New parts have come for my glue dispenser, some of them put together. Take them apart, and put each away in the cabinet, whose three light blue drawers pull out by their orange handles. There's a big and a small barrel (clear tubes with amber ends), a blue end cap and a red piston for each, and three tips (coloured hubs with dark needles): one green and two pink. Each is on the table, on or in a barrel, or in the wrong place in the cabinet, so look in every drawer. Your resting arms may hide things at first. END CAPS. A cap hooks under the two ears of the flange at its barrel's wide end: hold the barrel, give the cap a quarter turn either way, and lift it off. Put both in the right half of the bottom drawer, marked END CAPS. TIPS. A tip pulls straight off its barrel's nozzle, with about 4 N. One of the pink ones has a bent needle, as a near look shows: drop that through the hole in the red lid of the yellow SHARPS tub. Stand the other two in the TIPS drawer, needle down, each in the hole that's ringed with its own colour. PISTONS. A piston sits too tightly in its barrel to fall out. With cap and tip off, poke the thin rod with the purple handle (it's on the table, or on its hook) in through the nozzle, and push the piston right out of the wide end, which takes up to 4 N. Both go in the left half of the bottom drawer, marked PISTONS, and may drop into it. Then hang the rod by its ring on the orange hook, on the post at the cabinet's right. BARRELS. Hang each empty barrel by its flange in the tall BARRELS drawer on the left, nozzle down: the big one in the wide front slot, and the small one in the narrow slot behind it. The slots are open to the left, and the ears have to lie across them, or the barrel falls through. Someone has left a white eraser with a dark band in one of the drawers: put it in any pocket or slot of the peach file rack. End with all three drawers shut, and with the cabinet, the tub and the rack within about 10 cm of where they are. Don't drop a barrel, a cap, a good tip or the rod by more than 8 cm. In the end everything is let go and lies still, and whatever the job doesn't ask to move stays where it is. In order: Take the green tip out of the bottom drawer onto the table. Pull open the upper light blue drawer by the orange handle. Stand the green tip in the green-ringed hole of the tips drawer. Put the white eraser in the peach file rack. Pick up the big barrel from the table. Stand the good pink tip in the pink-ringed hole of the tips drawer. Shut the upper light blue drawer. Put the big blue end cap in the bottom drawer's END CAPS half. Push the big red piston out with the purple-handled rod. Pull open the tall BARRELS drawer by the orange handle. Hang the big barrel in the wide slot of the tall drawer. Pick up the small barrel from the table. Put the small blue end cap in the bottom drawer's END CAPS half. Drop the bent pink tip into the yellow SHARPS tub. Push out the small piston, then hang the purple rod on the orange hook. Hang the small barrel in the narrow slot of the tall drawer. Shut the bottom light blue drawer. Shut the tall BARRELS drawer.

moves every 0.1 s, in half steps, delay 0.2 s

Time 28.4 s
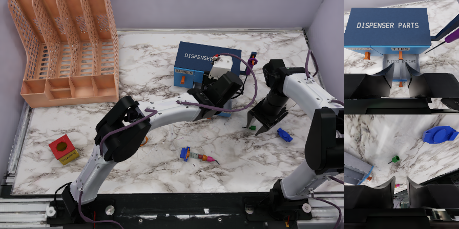C561 R571714359498600499559500420035 L538705396516549586598501481034

R508504511499560482500
R510504512499558482500
R512502512499558482500
R513502510499556482500
R515502510501556482500
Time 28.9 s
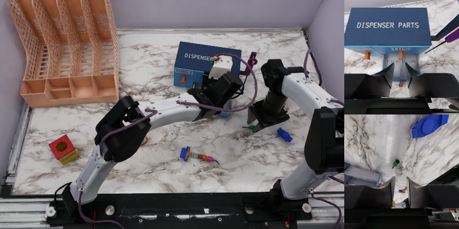C561 R571714361505600499529497404035 L538705396516549586598501481034

R515504510501554482500
R517504509501554482500
R517502509501552482500
R515502506501544482500
R514502504501536484500
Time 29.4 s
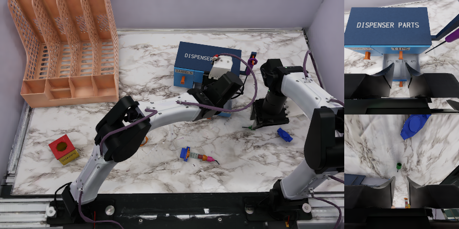C561 R573714363510599498498498400035 L538705396516549586598501481034

R512502500498524488500
R510502498498516490500
R509502495495508491500
R507502493495506491500
R507502493495504491500
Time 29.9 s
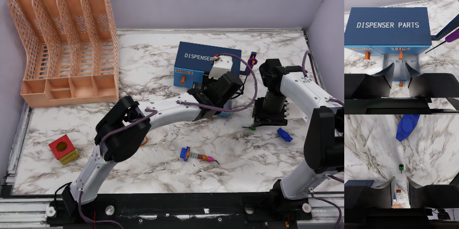C561 R573715365513599498481501402035 L538705396516549586598501481034

R507502493495502491500
R505500493497502493500
R503500494
hold
hold
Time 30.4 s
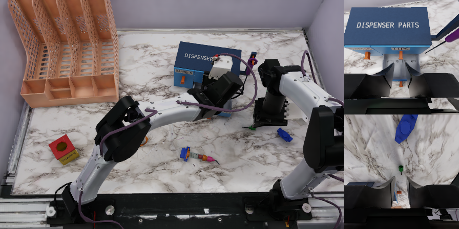C561 R574715364516599496479500402035 L538705396516549586598501481034

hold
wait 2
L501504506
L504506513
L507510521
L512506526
